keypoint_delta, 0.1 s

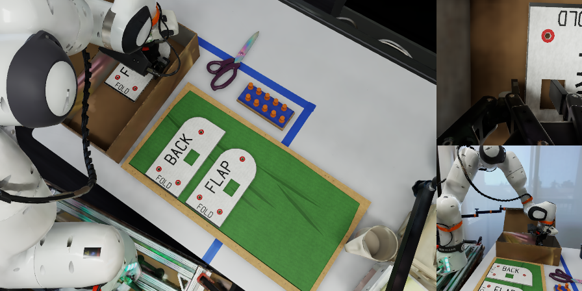R -248 1017 517, -9 98 -16, -84 1 54, 40. Camera 1051, -5 96 28, 100 5 0

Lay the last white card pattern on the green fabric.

R497513497494500503503499500
